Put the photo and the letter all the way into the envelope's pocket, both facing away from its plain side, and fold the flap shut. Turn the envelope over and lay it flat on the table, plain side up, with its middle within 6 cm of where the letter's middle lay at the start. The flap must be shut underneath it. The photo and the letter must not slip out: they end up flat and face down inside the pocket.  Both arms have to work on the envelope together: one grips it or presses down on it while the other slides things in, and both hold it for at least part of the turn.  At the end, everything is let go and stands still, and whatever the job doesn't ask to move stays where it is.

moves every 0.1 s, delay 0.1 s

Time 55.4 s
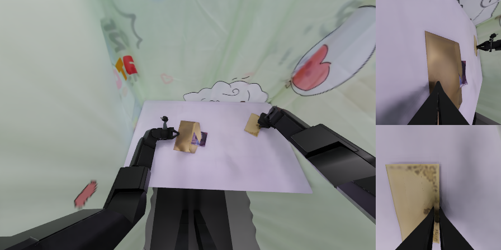C560 R621654337510598514583499445008e615572262 L484652322573561532568430478000e439606231

R496503500 L498503499
R497502500 L498503499
R497502500 L498503500
R497502500 L498503500
R497502500 L498503500
R498503499 L498503500
R498503499 L498503499
R498503499 L498503499
R498503499 L498503500
R498503499 L498503500
R499503499 L498503499
R500502499 L498503499
R500502499 L498503500
R500502499 L498503500
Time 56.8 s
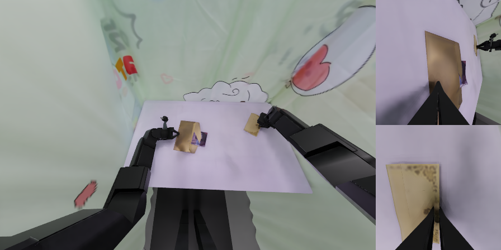C560 R621654338511598514583499444008e615572263 L484652322573561532568430478000e439606231

R500502499 L498503500
R499491499499498501493 L498503500
R498480500500496502493 L498503499
R499464505502494502493 L498503499
R504450510503493501493 L498503500
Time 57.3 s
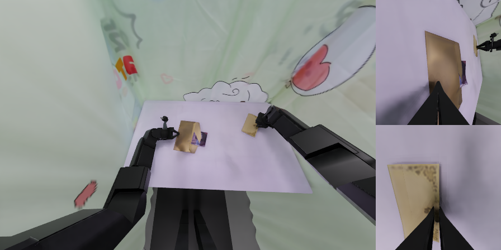C560 R616652337505599512585502448008e616572261 L484652322573561532568430478000e439606231

R503444515504493501493 L498502500
R495445517504493502493 L498503500
R487449524505493503493 L498503500
R484454528505492502493 L498503500
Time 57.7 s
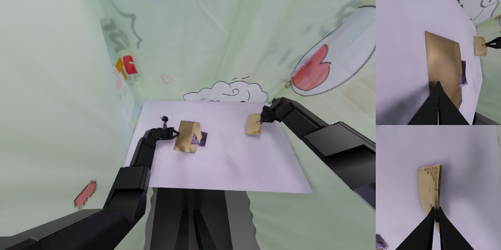C560 R612636339499599513590506456008e621567260 L484652322573561532568430478000e439606231

R482464525504493502493 L498503499
R479470523503494502493 L498503499
R488480515502496501493 L498503500
R482487509503497500493 L498503500
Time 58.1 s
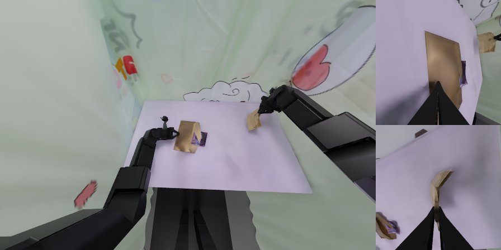C560 R604626346493599515593511464008e621564264 L484652322573561532568430478000e439606231

R480491501 L498503499
R470492500502497500493 L498503499
R465494499502496501493 L498503500
R468495496 L498503500
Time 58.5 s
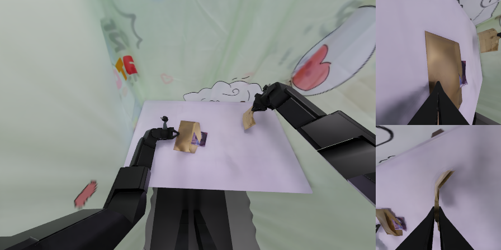C560 R593623347491598517593514467008e618565266 L484652322573561532568430478000e439606231

R469495496501497500493e497498507 L498503500
R467494496502496500493e497497509 L498503500
R469493496502497499493 L498503499
R467488500503497500493 L498503499
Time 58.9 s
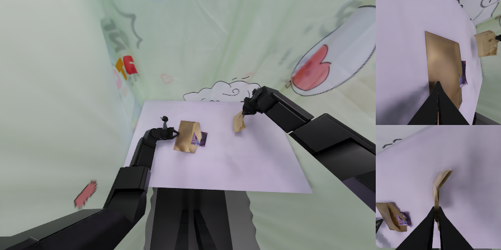C560 R579625342490598514594514469008e615568268 L484652322573561532568430478000e439606231

R465490498502497501493 L498503500
R481492501502498500493 L498503500
R482492500503498499493 L498503499
R479493497502499499493e496496510 L498503499
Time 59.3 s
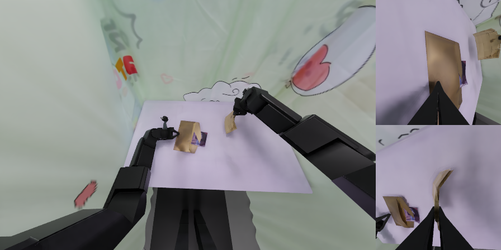C560 R566624341488598515595516472008e611570271 L484652322573561532568430478000e439606231

R480493497e498494510 L498503500
R478491498502497500493 L498503500
R478491498503499499493 L498503500
R479493499503498500493 L498503499
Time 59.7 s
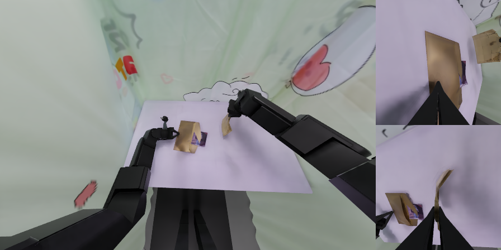C560 R557624337488598514595516473008e608571273 L484652322573561532568430478000e439606231

R475493496502497501493 L498503499
R478494493e492498510 L498503500
R482494495e495496510 L498502500
R475492495503497500493 L498503500
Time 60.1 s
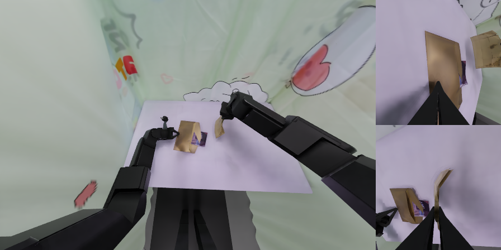C560 R546625333487598514595517474008e603573275 L484652322573561532568430478000e439606231

R475491495503498500493 L498503500
R477493493502498500493 L498503500
R477494492502498500493 L498503499
R477494490 L498503499
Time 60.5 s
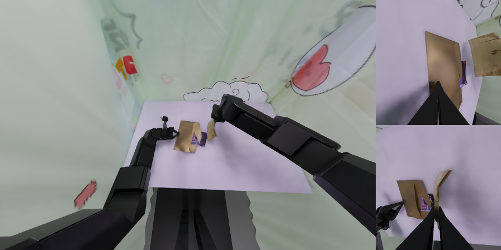C560 R535624329485598515596518477008e597575278 L484652322573561532568430478000e439606231

R477495490502498500493 L498503500
R474495488502497501493 L498502500
R478496488 L498503499
R477496487502498500493 L498503500
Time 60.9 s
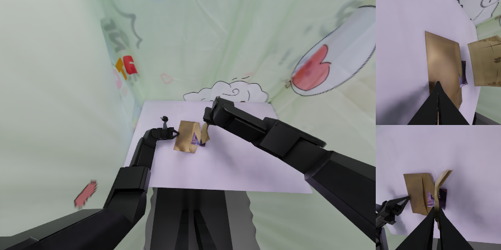C560 R525623323484598515596519478008e591577280 L484652322573561532568430478000e439606231

R486497493 L498502500
R493498495 L498503500
R495499495 L498503500
R491499494 L498503500
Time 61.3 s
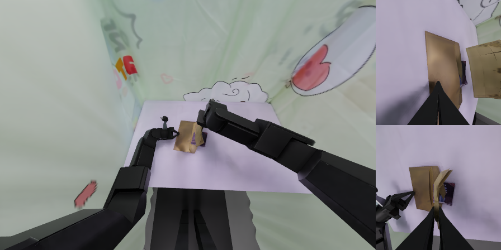C560 R517622319483597516596520479008e586579281 L484652322573561532568430478000e439606231

R491498495501498500493 L498503499
R496499497 L498503499
R500499498 L498503500
R499499498 L498503500
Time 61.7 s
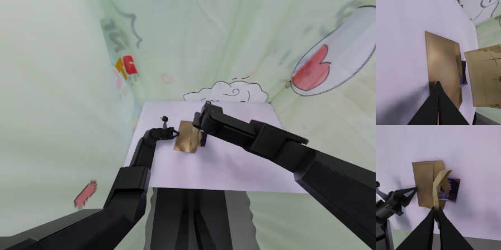C560 R513622316482597515596520481008e583580282 L484652322573561532568430478000e439606231

R498499499 L498503499
R499499499 L498503499
R500499499 L498503500
R502499501 L498502500
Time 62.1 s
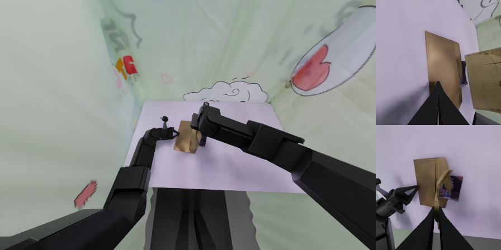C560 R510622314482597515596520481008e581580283 L484652322573561532568430478000e439606231

R504499503 L498503500
R506500504 L498503500
R506500504 L498503500
R506500504 L498503499
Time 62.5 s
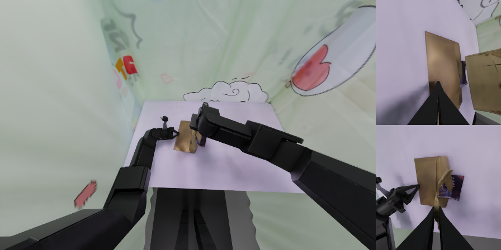C560 R509622314482597515596520481008e580580283 L484652322573561532568430478000e439606231

R506500503 L498503499
R504499503 L498503500
R504500502 L498502500
R503501502 L498503499
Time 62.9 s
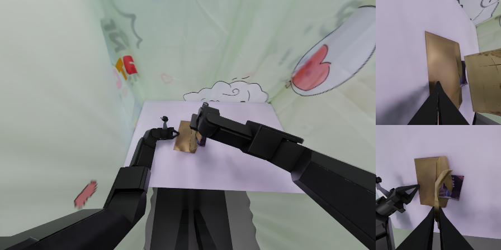C560 R510622314482597515596520481008e580580283 L484652322573561532568430478000e439606231

R502501501 L498503500
L498503500
L498503500
L498503499
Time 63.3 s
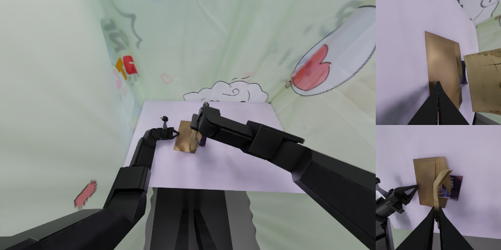C560 R510622314483597515596520481008e581580283 L484652322573561532568430478000e439606231

L498503499
L498503500
L498503500
L498503500
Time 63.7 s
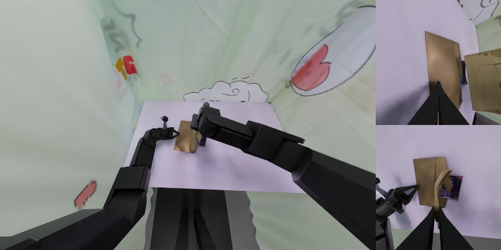C560 R510622314483597515596520481008e581580283 L484652322573561532568430478000e439606231

L498503499
L498503499
L498503500
L498502500
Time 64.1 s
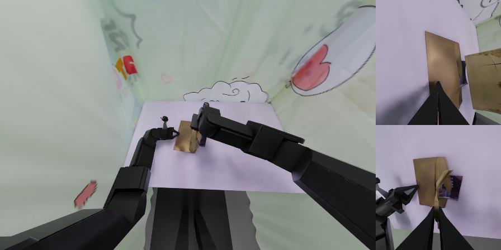C560 R510622314483597515596520481008e581580283 L484652322573561532568430478000e439606231

L498503500
L498503500
L498503500
L498503499
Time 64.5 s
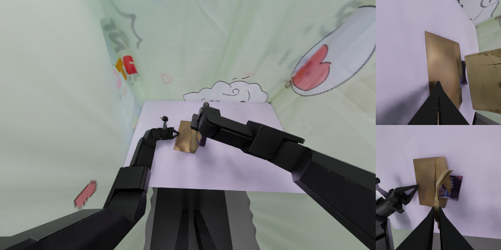C560 R510622314483597515596520481008e581580283 L484652322573561532568430478000e439606231

L498503499
L498503499
L498503500
L498502500
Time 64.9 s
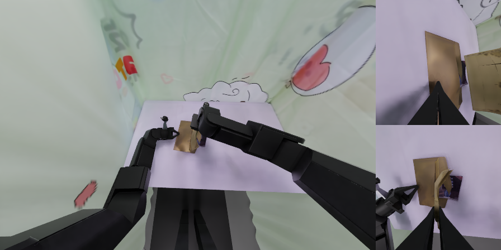C560 R510622314483597516596520481008e581580283 L484652322573561532568430478000e439606231

L498503500
L498503500
L498503500
L498503499
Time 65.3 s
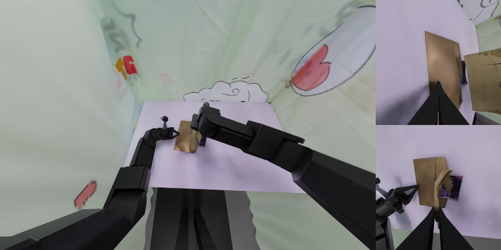C560 R510622314483597516596520481008e581580283 L484652322573561532568430478000e439606231

L498503499
L498503500
L498503500
L498503500
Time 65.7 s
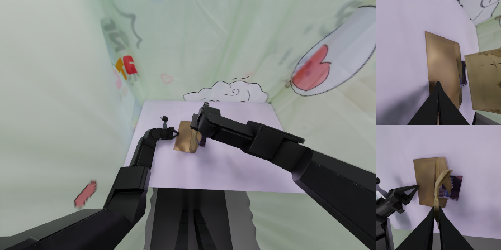C560 R510622314483597516596520481008e581580283 L484652322573561532568430478000e439606231

L498503499
L498503499
L498503499
L498502500
L498503500
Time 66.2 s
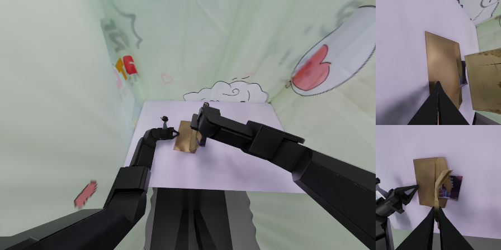C560 R510622314483597516596520481008e581580282 L484652322573561532568430478000e439606231

L498502500
L498503500
L498503500
L498503500
L498503499
L498503499
L498503499
L498502500
L498502500
L498502500
L498502500
L498502500
L498503500
L498502500
L498503500
L498503500
L498503500
L498503499
L498503499
L498503500
L498502500
L498503499
L498503500
L498503500
L498503500
L498503499
L498503499
L498503500
L498503500
R500512500501500501493 L498503499
R502523500501500502493 L498503499
R505531494498501503493 L498502500
R508534493496502502493 L498502500
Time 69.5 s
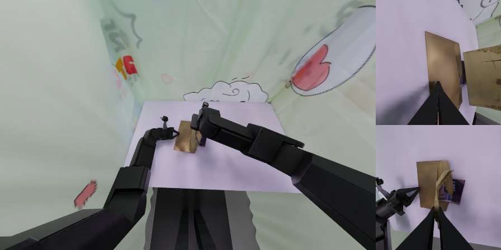C560 R510625315480596519596523485008e582583278 L484652322573561532568430478000e439606231

R512525497499503508493 L498503500
R516521498501503515493 L498502500
R523523491500503518493e524526436 L498503500
R523522490500503517493e521520439 L498503500
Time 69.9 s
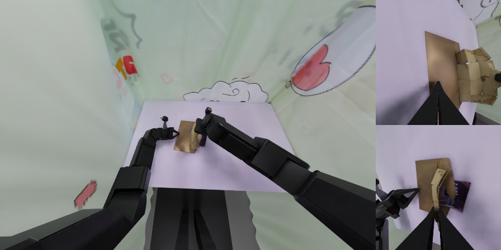C560 R513633315465591522591539486008e587591263 L484652322573561532568430478000e439606231

R520519492500503518492 L498503500
R521518496501503518493 L498503499
R526522498501504516493 L498503499
R526526494499503515493 L498503499
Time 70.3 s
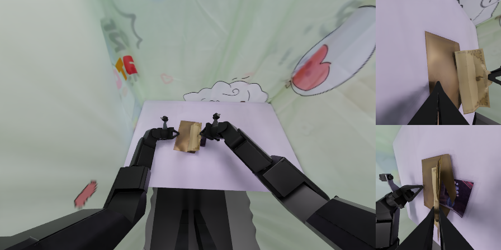C560 R517636313440575526576564490008e594596244 L484652322573561532568430478000e439606231

R523525494498503513493 L498503500
R522523496499503510493 L498503500
R518521496499502510493 L498502500
R517521495499502510493 L498503499
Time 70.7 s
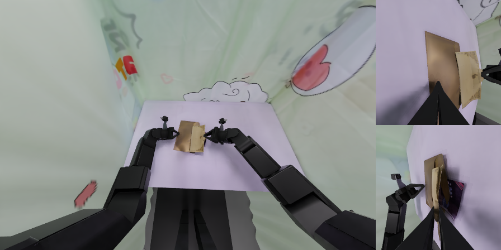C560 R522640312425560528561579492008e598596234 L484652322573561532568430478000e439606231

R516523495498503506493 L498503500
R513525495497503503492 L498502500
R503518497497502502493 L498503500
R497515499497502500493 L498503499
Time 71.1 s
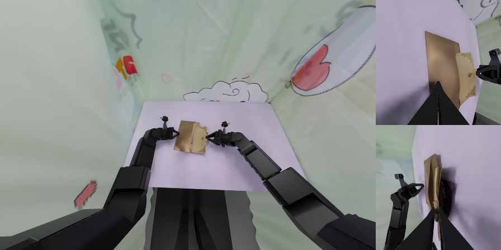C560 R526645312420553529553584493008e598596232 L484652322573561532568430478000e439606231

R495508500497500500514 L498503499
R496505499496498501506 L498503500
R501503500497497500516 L498503500
R502503502497497499510 L498503500
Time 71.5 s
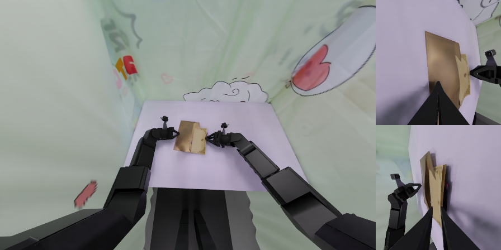C560 R526647311420554526553584490017e598596233 L484652322573561532568430478000e439606231

R503504499497498494512 L498503499
R506506498497500489506 L498503499
R506502497498499487508 L498503500
R503498499499499488506 L498503500
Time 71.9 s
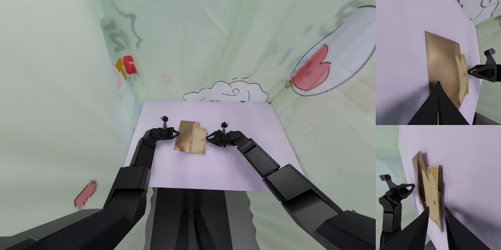C560 R528649311426564522562577486031e599595235 L484652322573561532568430478000e439606231

R502497500499498488508e499501506 L498503500
R502498499498498488505 L498503499
R497499499498500488508 L498503499
R494500500498499486506 L498503500
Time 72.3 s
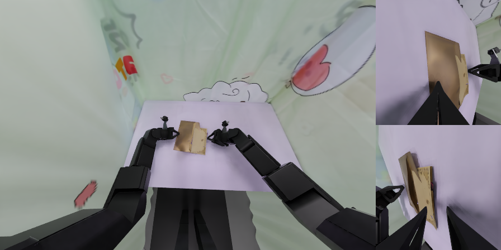C560 R532650311441578520577562483040e599595238 L484652322573561532568430478000e439606231

R490500500498498487508 L498502500
R487500501498497487506 L498503500
R486502499497498487508 L498503500
R486503500497498487506 L498503500
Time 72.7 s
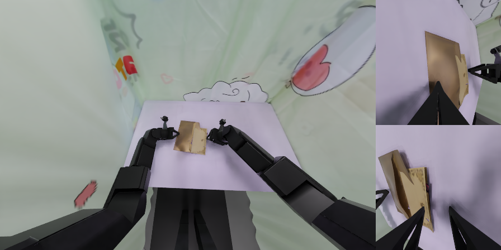C560 R532651311461591516589542481049e597594245 L484652322573561532568430478000e439606231

R487502499498498493500 L498503499
R491501499 L498503499
R498503497 L498503499
R499504497 L498502500
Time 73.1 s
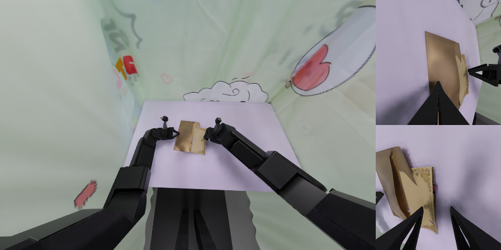C560 R529650312469594514592534482053e593595250 L484652322573561532568430478000e439606231

R499505497 L498502500
R499505497 L498503500
R500503497 L498502500
R499503499 L498503499
R500502500 L498503499
R500502500 L498502500
R500502499 L498502500
R500502499 L498502500
R500502499 L498502500
L498502500
L498503500
L498503500
L498503499
L498503499
R498501486 L498503500
R495500471 L498502500
R492499463 L498503499
R490498462 L498503500
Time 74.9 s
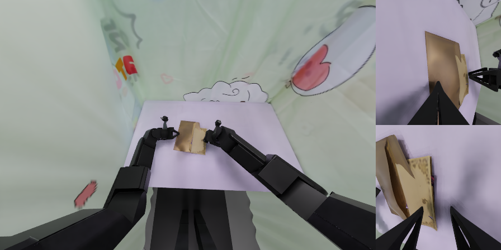C560 R527651305469594513593533481053e593596247 L484652322573561532568430478000e439606231

R492496466 L498503500
R491496474 L498503500
R489498475 L498503499
R488497477 L498503499
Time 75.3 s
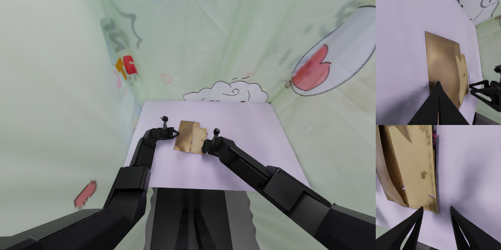C560 R524651293469594513593533482053e593598239 L484652322573561532568430478000e439606231

R478499478 L498503500
R470500482e479512490 L498502500
R464500491e472513496 L498503499
R464503491 L498503499
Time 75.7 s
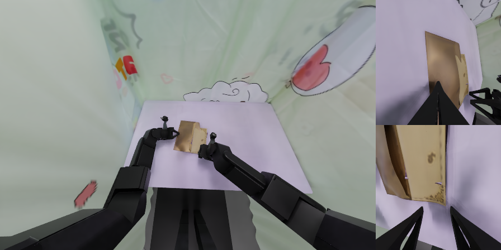C560 R517650287470594515593532482053e588600236 L484652322573561532568430478000e439606231

R470507496 L498502500
R474508503 L498502500
R486506508 L498502500
R496502513 L498502500
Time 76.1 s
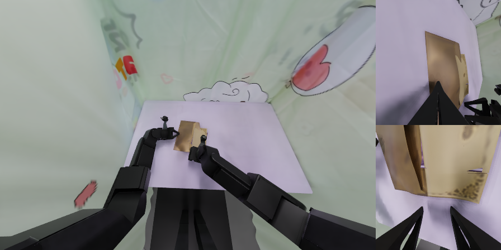C560 R505652285468594513592534482053e579603237 L484652322573561532568430478000e439606231

R502502513 L498503500
R503502512 L498503500
R503502512 L498503499
R504502513 L498503499
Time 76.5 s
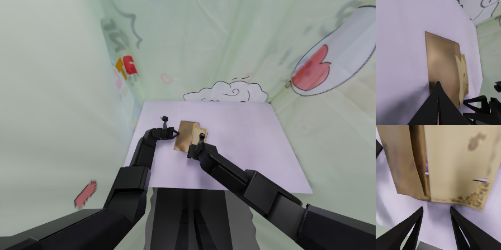C560 R505652288469594513593533483053e578603239 L484652322573561532568430478000e439606231

R504502510 L498502500
R504502508 L498502500
R506500498 L498503500
R509497491 L498502500
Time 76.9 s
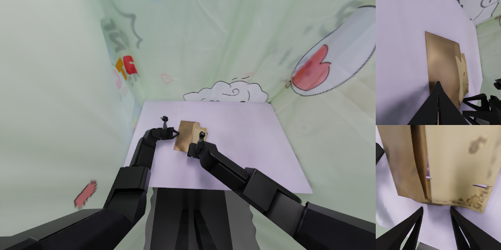C560 R505652290469594513593533483053e578603240 L484652322573561532568430478000e439606231

R517495490 L498503499
R526496491 L498503499
R533498494 L498502500
R533497498 L498502500
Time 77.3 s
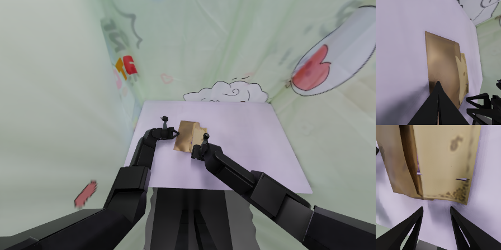C560 R512651287470594513593532483053e583602238 L484652322573561532568430478000e439606231

R528497508 L498502500
R523499517 L498502500
R518499529e507497509 L498502500
R518500537e504497515 L498503500
